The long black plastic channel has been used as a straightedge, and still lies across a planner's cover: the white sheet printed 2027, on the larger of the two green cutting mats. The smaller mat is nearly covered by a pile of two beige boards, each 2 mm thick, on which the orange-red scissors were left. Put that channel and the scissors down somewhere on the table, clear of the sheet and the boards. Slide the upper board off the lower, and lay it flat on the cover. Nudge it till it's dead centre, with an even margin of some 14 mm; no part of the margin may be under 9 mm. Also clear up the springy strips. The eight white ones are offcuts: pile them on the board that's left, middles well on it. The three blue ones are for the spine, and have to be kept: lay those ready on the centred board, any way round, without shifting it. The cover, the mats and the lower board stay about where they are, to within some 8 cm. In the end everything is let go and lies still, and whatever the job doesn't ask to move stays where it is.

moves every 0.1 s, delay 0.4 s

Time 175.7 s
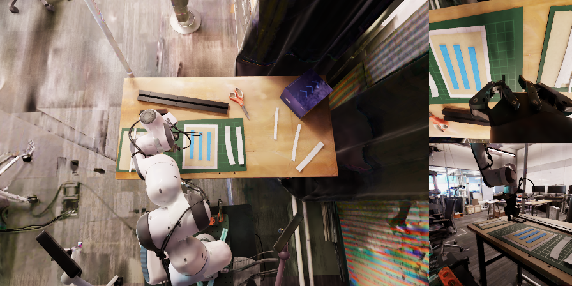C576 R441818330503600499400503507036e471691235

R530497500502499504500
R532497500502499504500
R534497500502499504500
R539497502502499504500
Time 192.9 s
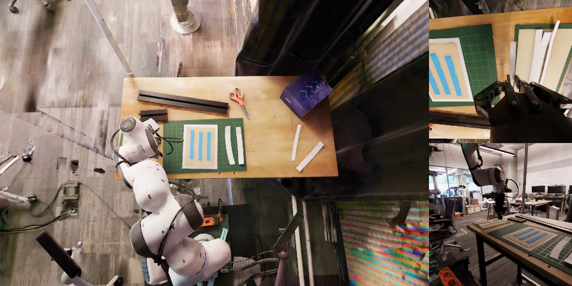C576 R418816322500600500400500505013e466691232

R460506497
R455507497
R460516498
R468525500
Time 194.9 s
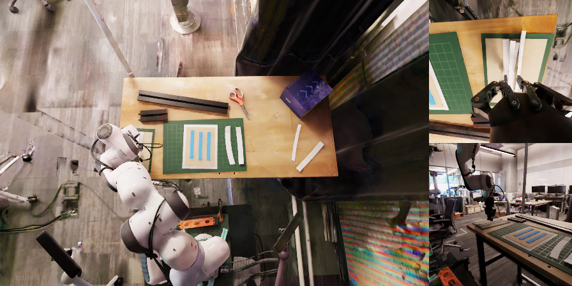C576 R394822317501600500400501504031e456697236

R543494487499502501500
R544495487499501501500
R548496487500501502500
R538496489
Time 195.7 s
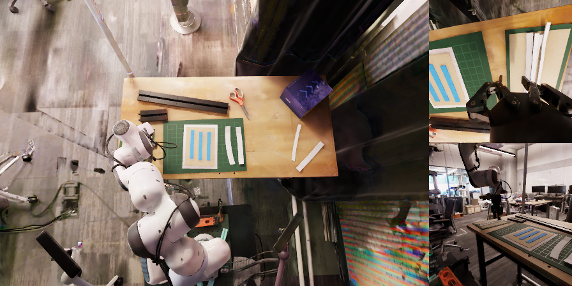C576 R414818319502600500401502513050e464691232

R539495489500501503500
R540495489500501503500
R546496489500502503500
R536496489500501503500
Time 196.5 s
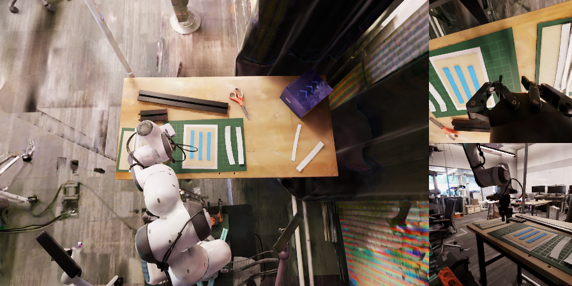C576 R438818319503600500402503520050e472687228

R530496490501501504500
R524496490501501503500
R521496490501500503500
R518496490500500503500
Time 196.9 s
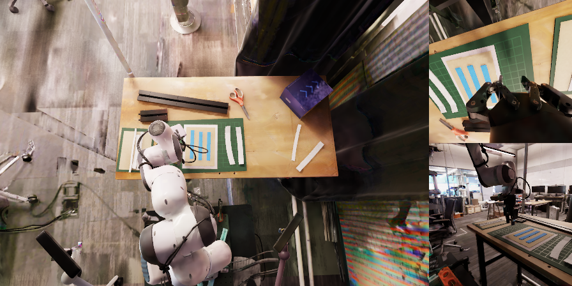C576 R452818318503600499403503523050e476685226

R516496491500499503500
R514496492500499503500
R512496492501499503500
R511496492501499503500
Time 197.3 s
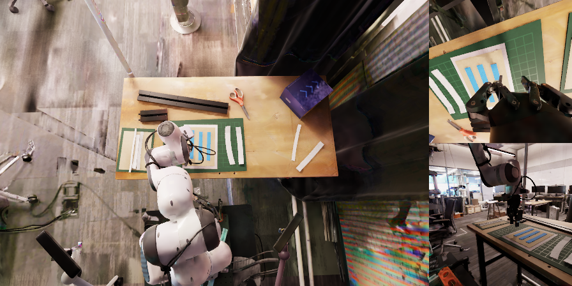C576 R458818318503600500403503526050e478684224

R510496492501499503500
R511496492501499503500
R508497493501499503500
R505497493501498503500
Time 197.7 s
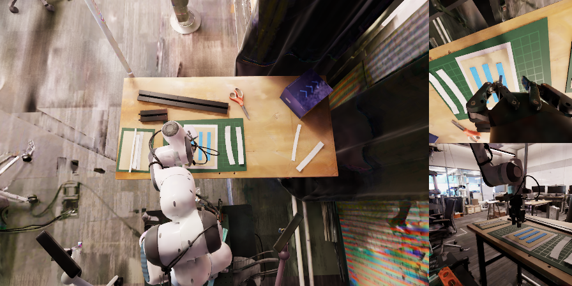C576 R462818317503600499404503527050e479684224

R503497493500498503500
R501497493500498503500
R501496493500498503500
R501496493500498503500
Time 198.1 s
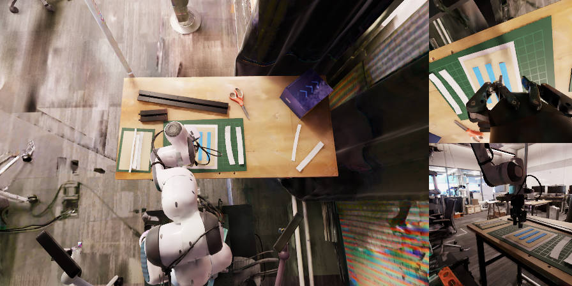C576 R465818317503600500404503528050e480684223

R501497494501498503500
R501497496
R500498497
hold
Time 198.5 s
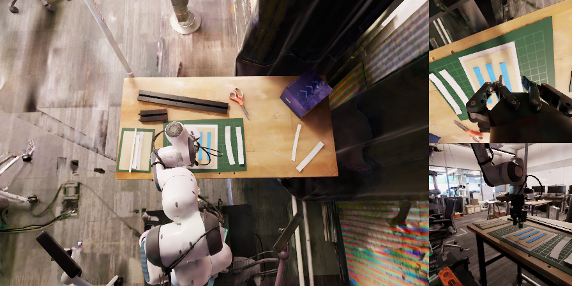C576 R465818317502600499404502527050e481683223

hold
R499501501
R499502502
R499502502
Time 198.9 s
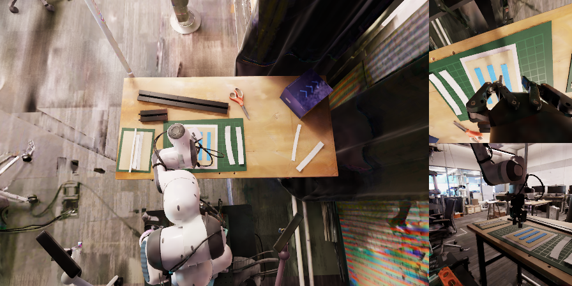C576 R465817315500600500403500526050e481683221

R499502502
R499502501
R499502501
R499502501
R514502501499502500500
R529502500499503500500
R543502500499504500500
R538501499500503500500
R539500498500503500500
R539499497500504500500
R543498496500504500500
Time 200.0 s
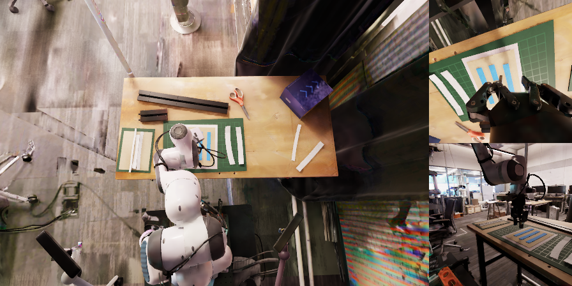C576 R469817315500600500404499528050e482682221

R534497497500503500500
R535497496500503500500
R537497496501503500500
R543497496501504500500
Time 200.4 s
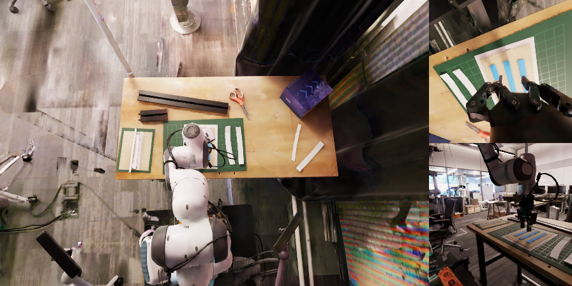C576 R481818316500600500405500531050e485682221

R534497496501503500500
R536497496500503501500
R537497496500503501500
R543497497500504500500
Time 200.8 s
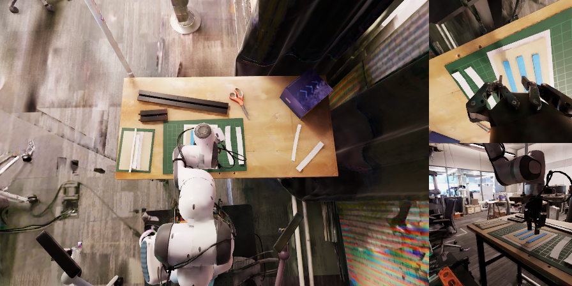C576 R493818316500600500406500535050e487682221

R535497498
R536497499500503500500
R538497501500503500500
R545497502500504500500
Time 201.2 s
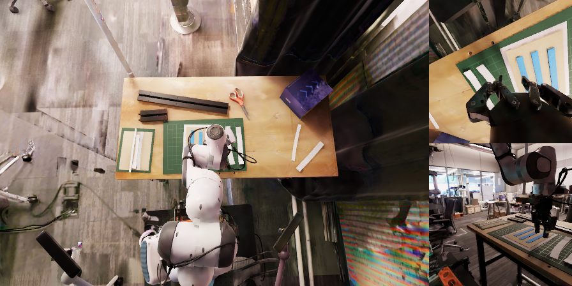C576 R504818315500600500408500538050e489682221

R537498503
R539499504500503500500
R540500504499503500500
R546501504499504499500
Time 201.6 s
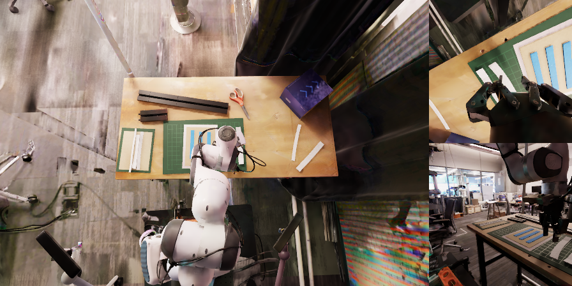C576 R515817313499600500409499542050e491682221

R538501504499503499500
R539501503498503499500
R541500504498503500500
R547500503498503500500
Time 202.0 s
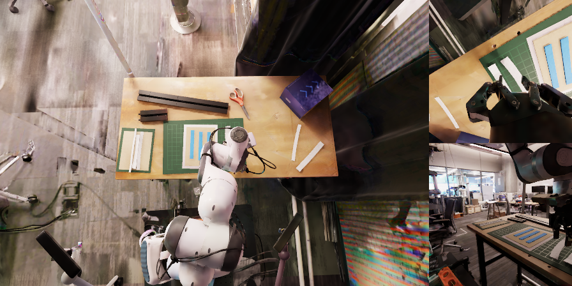C576 R527817313499600501411499545050e494683222

R538500503498503500500
R539500501498503500500
R540500502497503500500
R546499501497504501500
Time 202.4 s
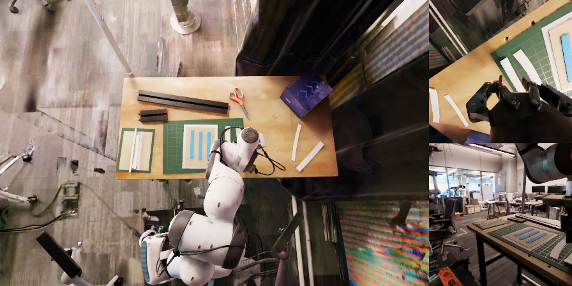C576 R540817313500600502413499549050e496684225

R537499502497503501500
R539500501497503501500
R540500502497503501500
R546500502497503501500
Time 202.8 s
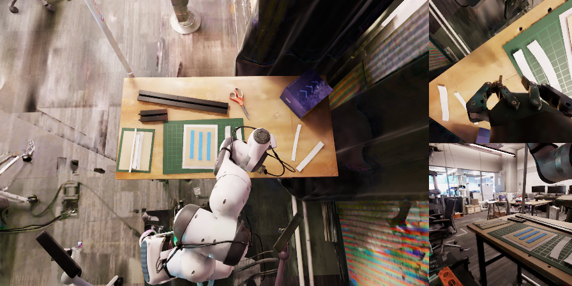C576 R551817313500600503415499552050e498686228

R537500502497502500500
R539500501497503500500
R540500502497503501500
R546500502498504501500
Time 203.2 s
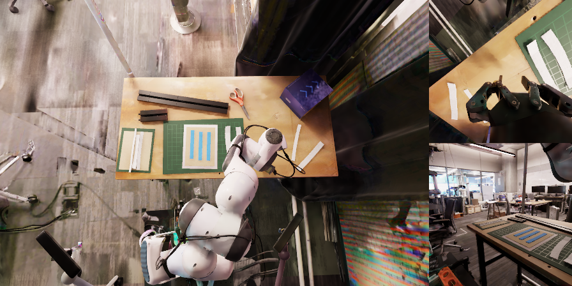C576 R561817313500600502416499555050e501688231

R537500502498503501500
R539501501497503501500
R540501502497503501500
R546500502497503501500
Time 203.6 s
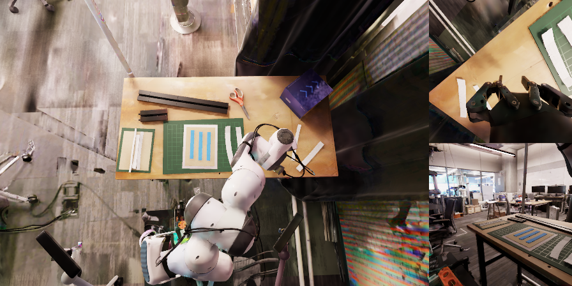C576 R573817313501600502418499558050e504691235

R537500502497502501500
R539500502497503501500
R541500502498503502500
R546500502498503502500
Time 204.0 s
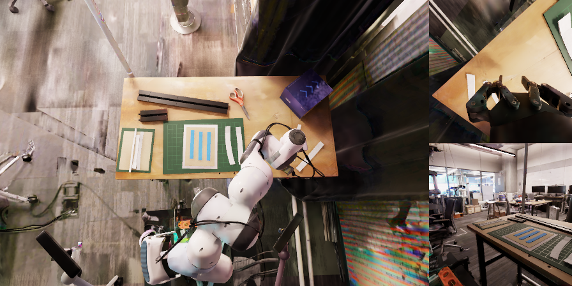C576 R584817312501600502421499561050e508694238

R537500502498502501500
R539501502497503501500
R540501503497503501500
R545501504498503502500
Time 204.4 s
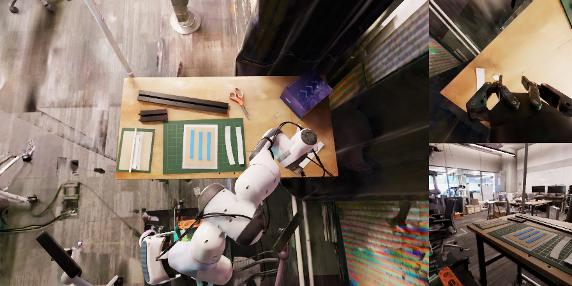C576 R597817312501600502423499564050e514699241

R536501504498502502500
R536505503498502502500
R533508504498502501500
R532509505
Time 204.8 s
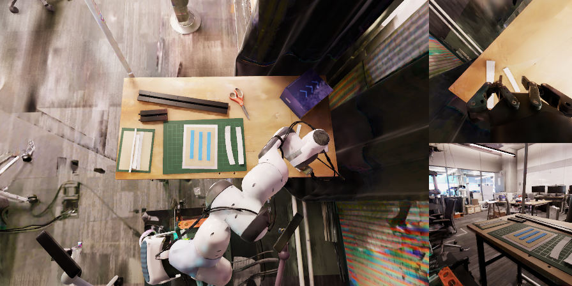C576 R607817311501600502425500567050e519704244

R528509505
R523507505498501502500
R518507504
R514507505
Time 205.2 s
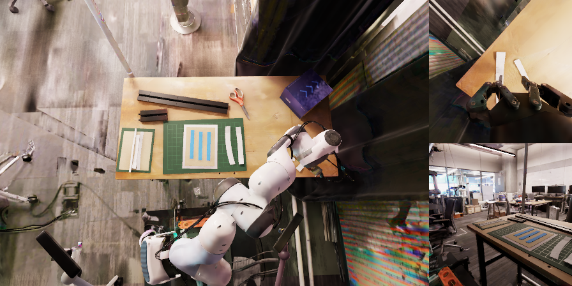C576 R620818311502600502428500569050e525711246

R510507504
R508506504
R507506503
R507506503
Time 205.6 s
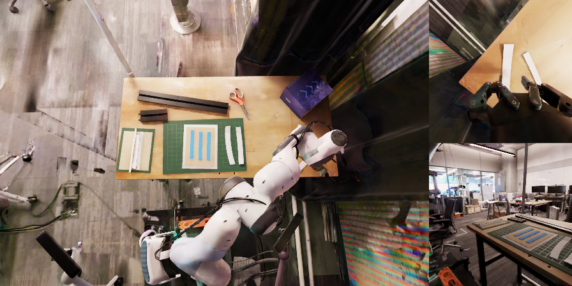C576 R626821311502600501428500570050e529715248

R507505503
R504504502
R502502502
R500500502
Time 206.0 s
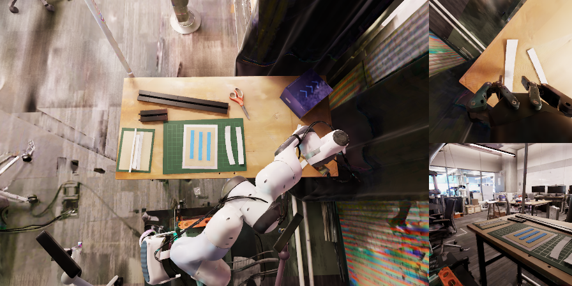C576 R628823311502600501429501570050e531719249

R499499503
R498499502
R498499502
hold
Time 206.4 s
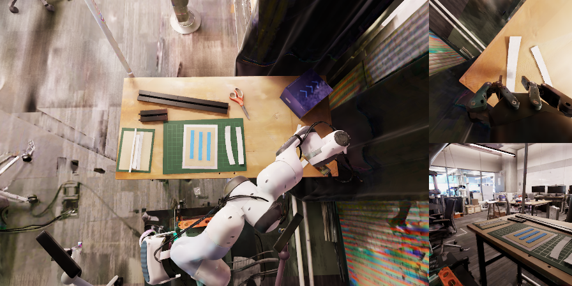C576 R630824311502600501429501570050e533721249

hold
hold
hold
hold
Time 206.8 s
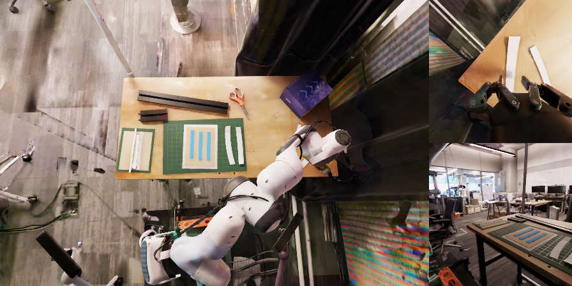C576 R630824312500600500428500570050e533721249

hold
hold
R501506498
R502512497
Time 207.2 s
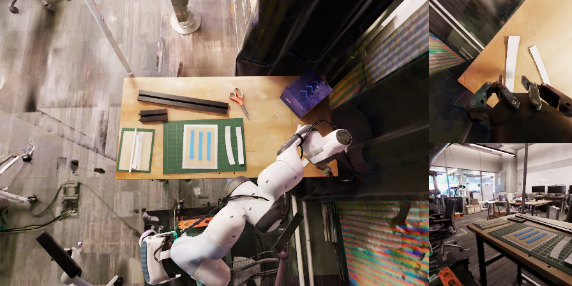C576 R630824312500600500428500570050e534722249

R502515497
R502515498
R503512500
R504510502
R504508503
R505507503
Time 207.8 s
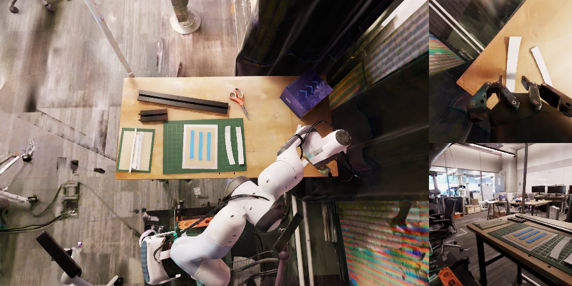C576 R630827311499600499428500570050e534723249

R505506503
R505507503
R504507503502500498460
R504507503502500498460
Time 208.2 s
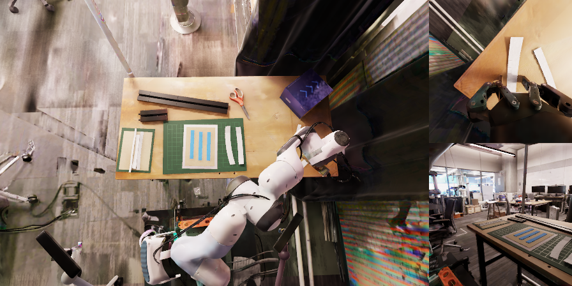C576 R629829311498600498428500570050e535725250

R504507502502500498460
R500500500500500500462
R500500500500500500471
R500500500500500500474
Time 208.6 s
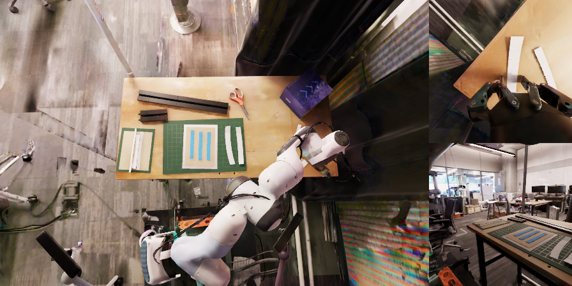C576 R630829311498600499428500570043e535725250

R500500500500500500474
R500500500500500500474
R501502501501500499521
R502504502501500498521
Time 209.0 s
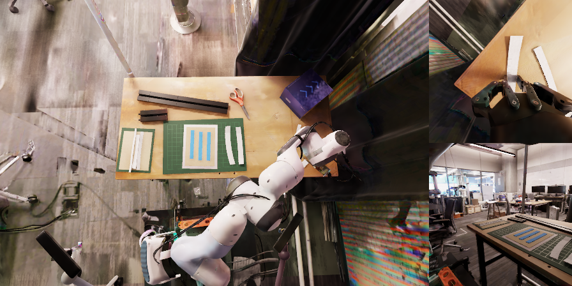C576 R630829311498600499428500570026e535725249

R502505502501500498521
R502506502501500498513
R502505502501500499460
R503504501500500500460
R502505501500500500460
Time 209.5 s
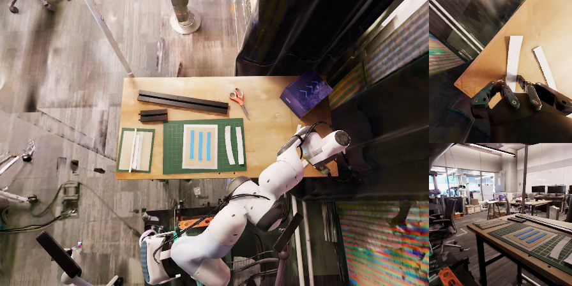C576 R630829311498600499428500569037e535725250

R500506501500500500466
R499507502500500500474
R499507501500500500474
R499491501500500500474
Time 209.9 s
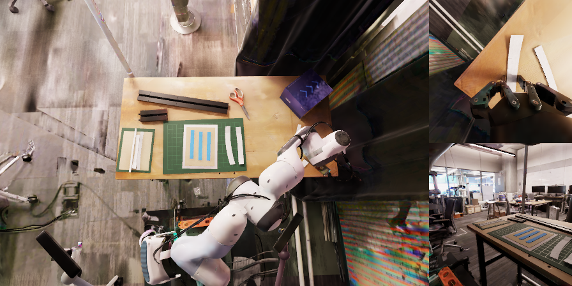C576 R630829311498600499428500570030e535725249

R498476501
R481466502500498500490
R464457501500497500490
R449463498499496500490
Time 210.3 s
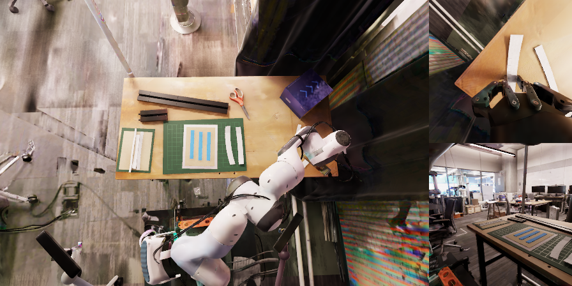C576 R631829311498600499428500570026e535725249

R440473493498496500490
R437483489498496500490
R453490485
R455492484500499498490
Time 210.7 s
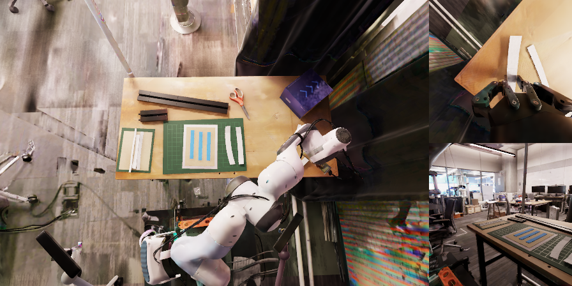C576 R627823314498600500427499568026e533722249

R456492484500499497490
R451492485500498497490
R459491486
R456490487500500497490
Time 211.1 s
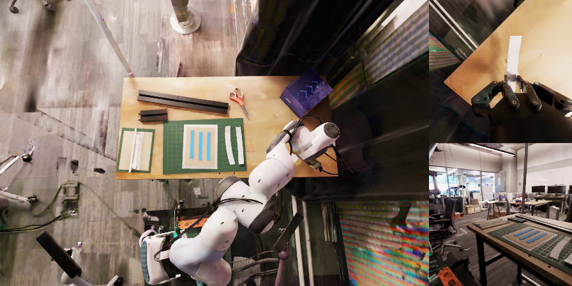C576 R612819316496600499423498563026e525712248

R455490487500500497490
R451490487501499497490
R460491487
R458491487501500498490
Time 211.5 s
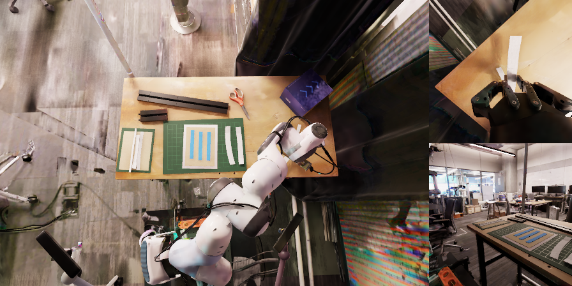C576 R601820316496600498420498560026e518706246

R456491487501500498490
R452491488501499497490
R461491489501500497490
R458491490501499497490
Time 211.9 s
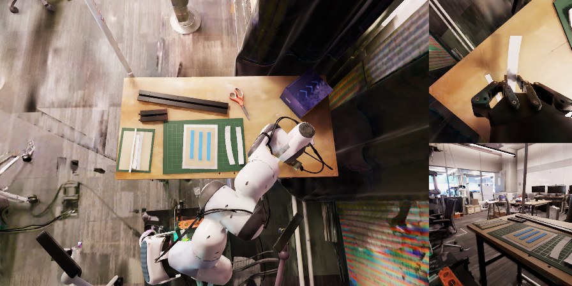C576 R588819316497600498418498557026e513700243

R456492490502499498490
R452493490502499498490
R461493490
R459492490502499498490
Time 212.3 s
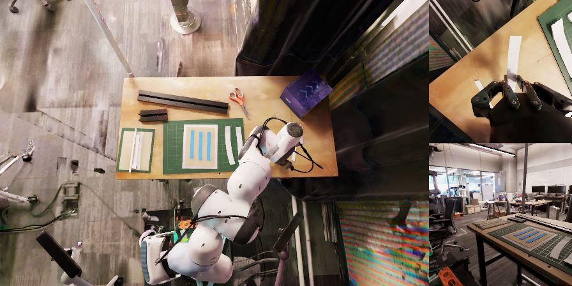C576 R577819316497600497416499554026e508696240

R457492491502499498490
R452492491502499498490
R461493491502500498490
R459493491502499498490
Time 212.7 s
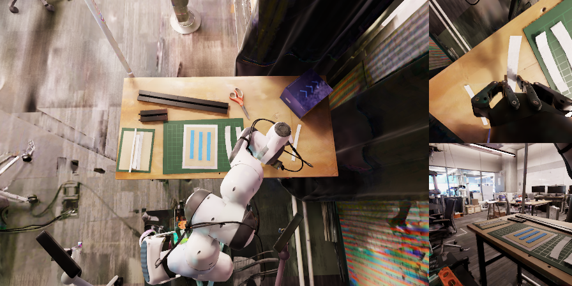C576 R565819316497600497414499551026e503692237

R458493491503499498490
R452493492503498498490
R461493492503499498490
R460493491503499498490
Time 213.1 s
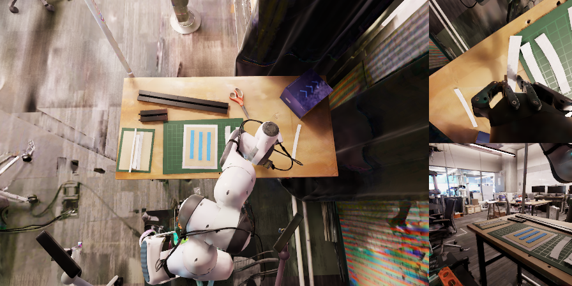C576 R553819316497600497412499548026e500689234

R459494491503499498490
R454494491502499498490
R462494492
R461494492503500498490
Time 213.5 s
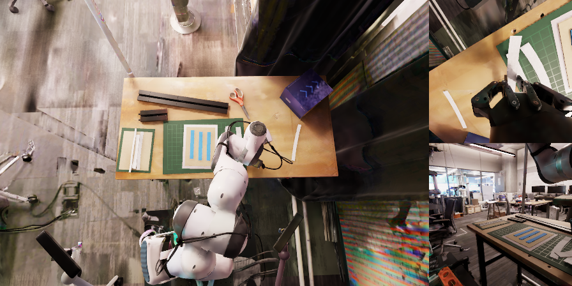C576 R541819316498600497410499544026e497687231

R460494492503499499490
R455494492503498499490
R464494492503499499490
R462494492503499498490
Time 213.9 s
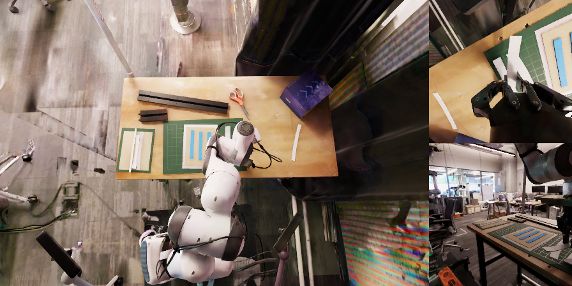C576 R529819316498600496409500541026e494686228

R460495492503499498490
R455495493503499499490
R464495493503500499490
R464495493503499499490
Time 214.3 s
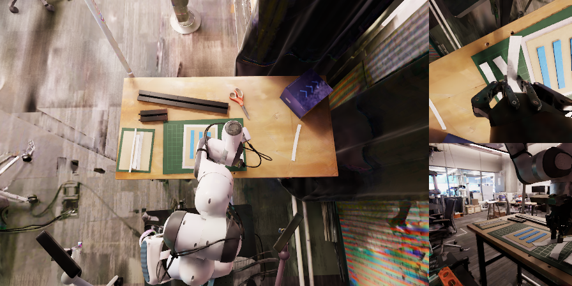C576 R518818316498600497407499538026e492684226

R463495492503499499490
R457495493503499499490
R465495492503499498490
R464495493503499498490
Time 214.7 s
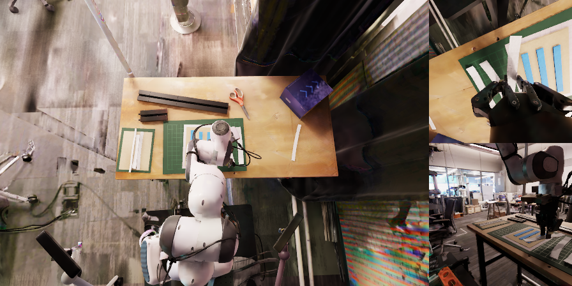C576 R505818317498600497406499535026e489684224

R463495493503499499490
R458495493503499499490
R467495493
R465495493503499499490
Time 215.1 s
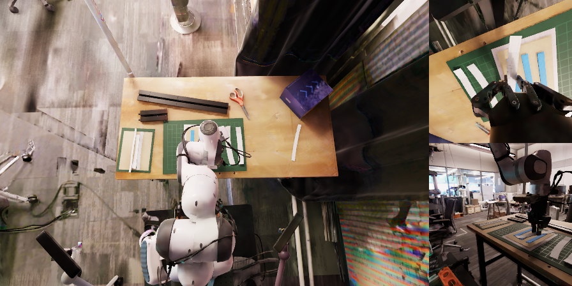C576 R494818317498600497405500531026e487683224

R464495494503499499490
R459495495503498499490
R468495495503499499490
R467495497503499499490
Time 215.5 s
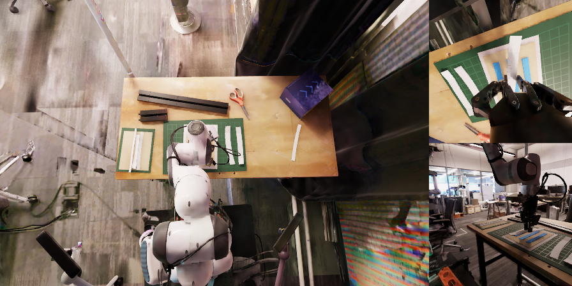C576 R482818317499600497404499528026e485683223

R465495499503499498490
R460495500503499498490
R468496500
R466498501502499499490
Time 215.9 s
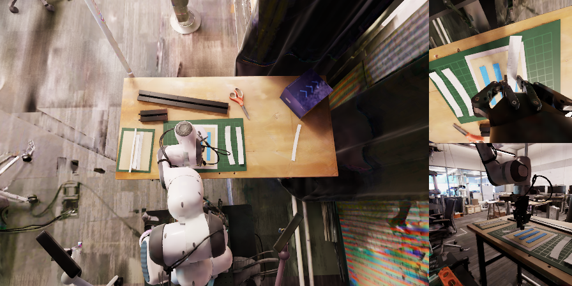C576 R470818316498600497403499524026e482683223

R465499502
R460500503501499498490
R468500502
R467500501501499498490
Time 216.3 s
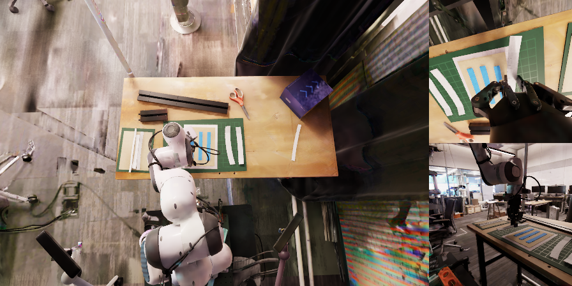C576 R458817315498600498402499520026e480683223

R466500501500499498490
R463499501500499498490
R469499501
R473499501500500498490
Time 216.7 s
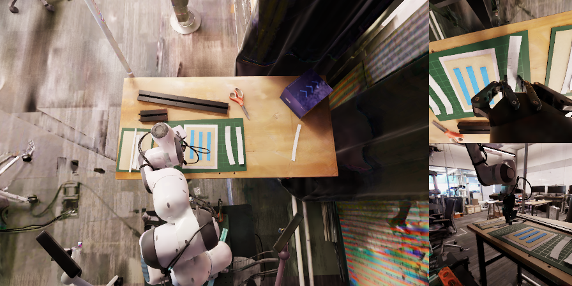C576 R446817316498600499401498517026e477684224

R478499501500500498490
R481499501
R483499501500501497490
R486499500
